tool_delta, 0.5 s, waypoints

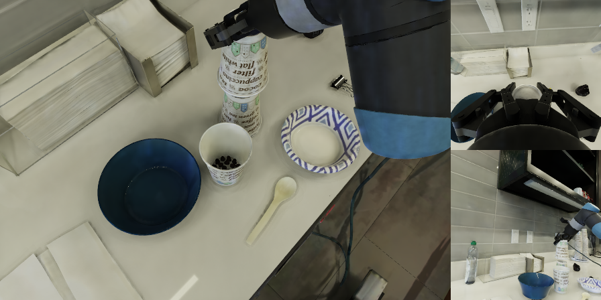R 5 312 364, -46 70 54, 77 1 64, 53. Camera 548, -1 89 45, 100 2 0

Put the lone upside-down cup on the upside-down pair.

R453498546500499500501
